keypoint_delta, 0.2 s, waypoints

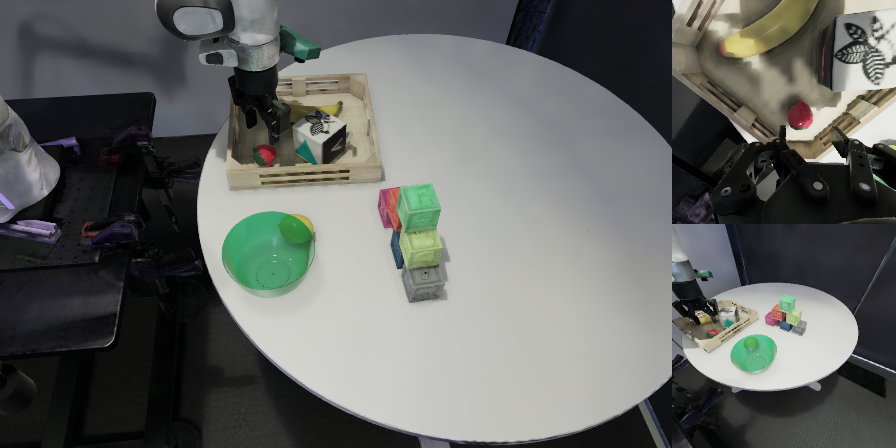R -135 694 732, -2 100 -1, 73 1 -68, 62. Camera 783, 1 80 59, 100 -1 0

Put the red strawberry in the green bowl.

R493512500508501498502500504
